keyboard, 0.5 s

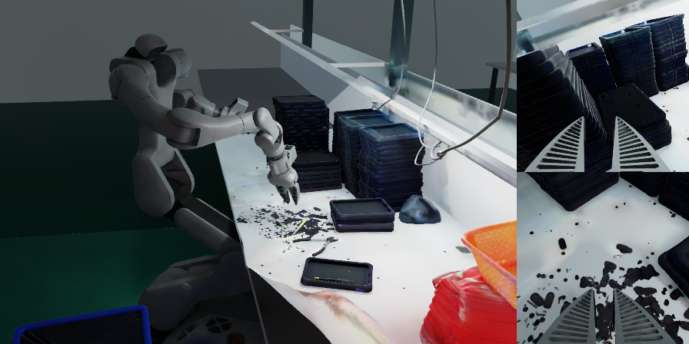R 124 772 1810, 27 87 41, 86 -3 -50, 26. L 59 618 2187, 92 36 13, 2 31 -95, 41. Camera 841, 0 34 94, 100 0 0

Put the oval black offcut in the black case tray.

R> a13 r2 w70 k1 q11 j1
